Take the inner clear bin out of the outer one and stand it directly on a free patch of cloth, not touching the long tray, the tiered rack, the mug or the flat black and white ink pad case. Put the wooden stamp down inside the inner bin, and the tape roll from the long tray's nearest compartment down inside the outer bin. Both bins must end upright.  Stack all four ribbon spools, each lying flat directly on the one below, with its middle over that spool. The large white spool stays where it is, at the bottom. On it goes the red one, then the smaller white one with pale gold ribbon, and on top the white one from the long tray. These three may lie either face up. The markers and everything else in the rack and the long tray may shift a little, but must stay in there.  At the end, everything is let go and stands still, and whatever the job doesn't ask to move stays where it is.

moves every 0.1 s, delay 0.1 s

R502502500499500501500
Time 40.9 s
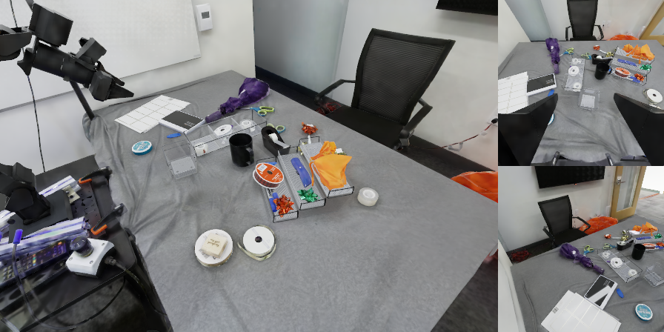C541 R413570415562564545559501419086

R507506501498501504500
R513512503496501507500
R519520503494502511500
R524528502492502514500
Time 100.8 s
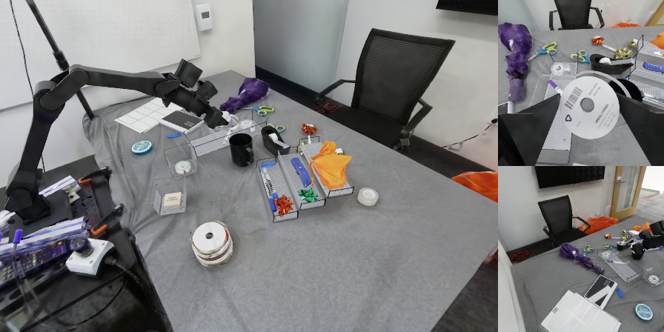C541 R471614445561569538553499415079

R521509443500510505490
R528512416501515507490
R527515396502519508490
R520517382503521509490
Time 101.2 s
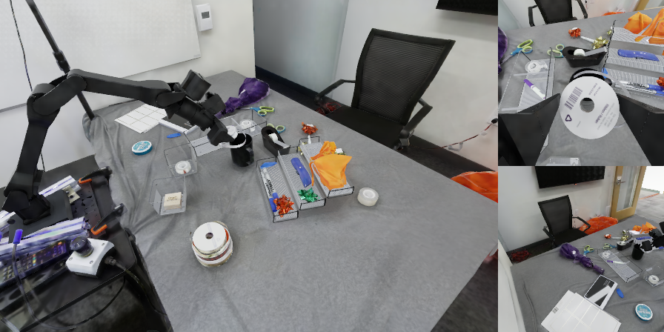C541 R480618415562574527536504407079

R509518375504522510490
R498518376505523510490
R488516382506522509490
R480514396506520508490
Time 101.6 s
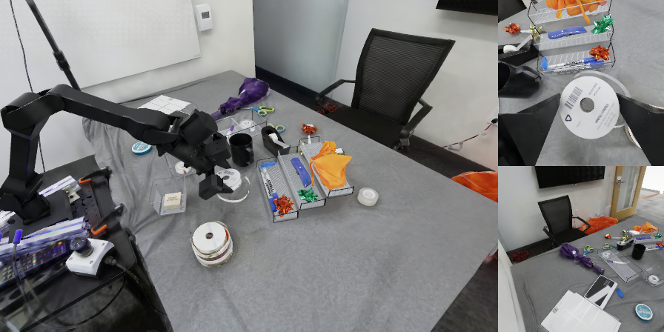C541 R480625366558581513503514401079

R476511414506517506490
R479508438505514504490
R486505463503508502490
R494502486501503501490
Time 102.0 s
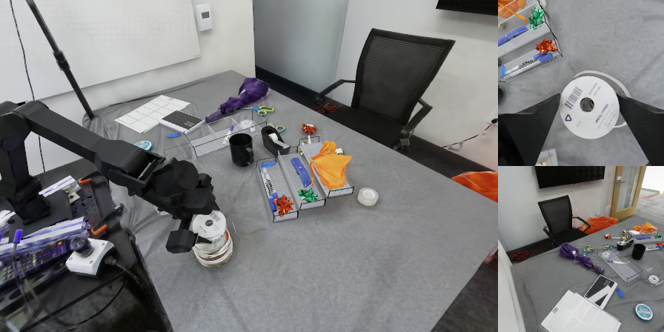C541 R472628339554584507482520404079

R499499498
hold
hold
hold
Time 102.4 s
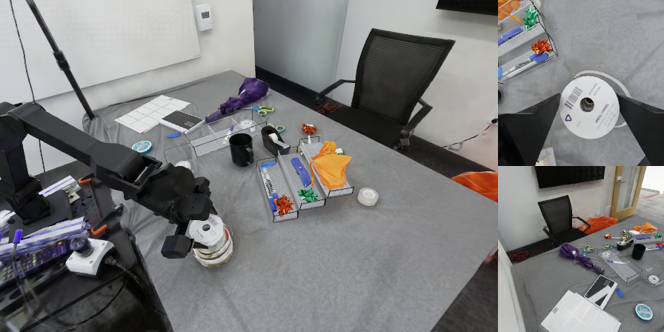C541 R472628339554584508482520404079

hold
R500504500
R499508499
R499511499
R499509499
R500507500
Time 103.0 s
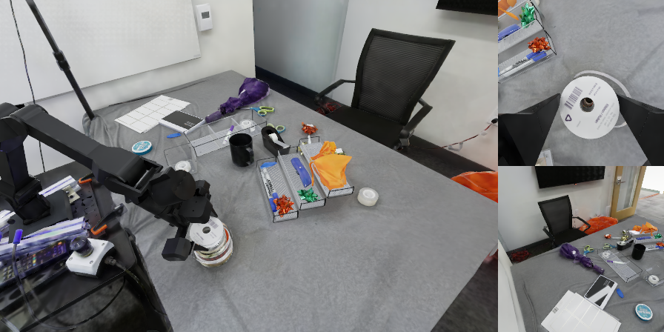C541 R472631339554584507482520404079

R500507501
R500504500500500500514
R500502500500500500508
R500501500500500500506
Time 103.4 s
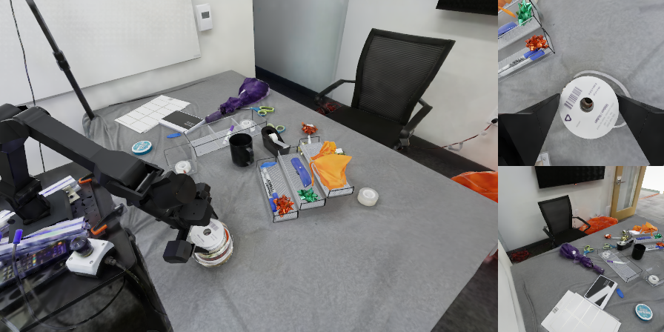C541 R472633339554584507482520404087

hold
hold
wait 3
R493489499
R487479498
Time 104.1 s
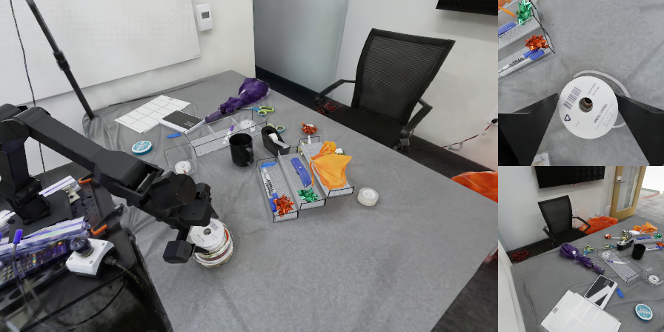C541 R471632339554584507482520404086

R486465498
R487457498
R489458499
R492463499
